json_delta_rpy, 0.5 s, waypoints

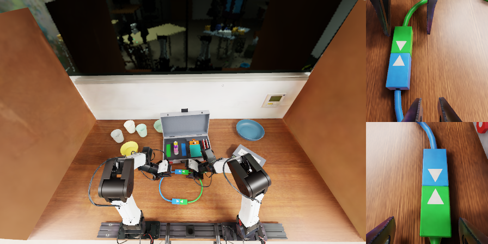R 287 9 18, 2 77 -64, 100 -4 -1, 52. L 264 121 47, -4 -77 -64, -100 5 1, 15. Camera -75 20 878, 68 2 -74, 1 -100 -2

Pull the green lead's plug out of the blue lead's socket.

{"right": {"position": {"x": 6.1, "y": 4.3, "z": -2.4}, "rotation": {"roll": -0.3, "pitch": -0.6, "yaw": -1.0}}, "left": {"position": {"x": -0.1, "y": 0.0, "z": 0.0}, "grip": 0.15}}
